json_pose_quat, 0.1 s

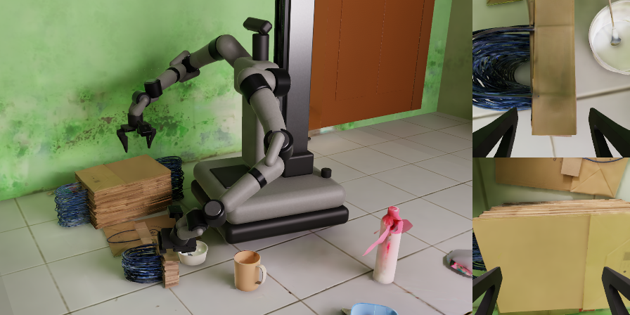R 464 -170 293, 0 1 -100, 98 22 0, 89. L 455 326 113, 13 -59 -80, -99 -1 -15, 64. Base. Camera 742 1682 921, -32 -88 -34, -94 35 0
{"right": {"position": [0.464, -0.170, 0.293], "rotation": [0.003, -0.626, -0.780, -0.002], "gripper": 0.089}, "left": {"position": [0.455, 0.326, 0.113], "rotation": [0.167, 0.656, -0.684, 0.272], "gripper": 0.064}, "base": [0.000, 0.000, 0.000]}

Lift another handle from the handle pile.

{"right": {"rotation": [0.003, -0.627, -0.779, -0.003]}, "left": {"position": [0.454, 0.326, 0.104], "rotation": [0.168, 0.657, -0.683, 0.271], "gripper": 0.065}}
